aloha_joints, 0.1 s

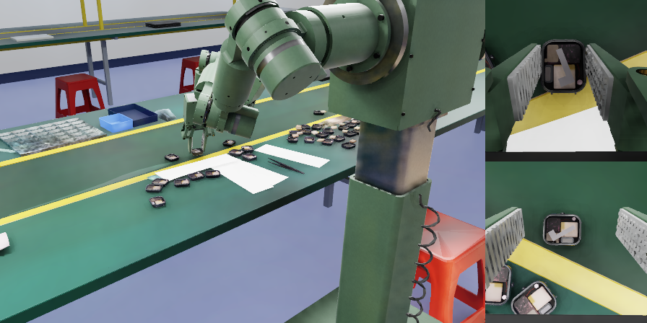R joints 158 -107 25 42 36 -67 -149, 650 -45 73, 47 22 -85, 43 -90 0, 71. L joints -131 -107 133 -58 -6 76 -24, 642 114 32, 39 -16 -91, -38 -92 0, 35. Camera -527 918 584, 70 -60 -39, -65 -76 0
[-2.281, -1.873, 2.318, -1.014, -0.112, 1.319, -0.416, 0.41, 2.750, -1.870, 0.444, 0.737, 0.634, -1.161, -2.602, 0.84]

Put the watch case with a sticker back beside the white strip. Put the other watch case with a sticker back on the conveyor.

[-2.288, -1.877, 2.317, -1.001, -0.115, 1.315, -0.414, 0.32, 2.750, -1.870, 0.445, 0.737, 0.634, -1.161, -2.603, 0.87]
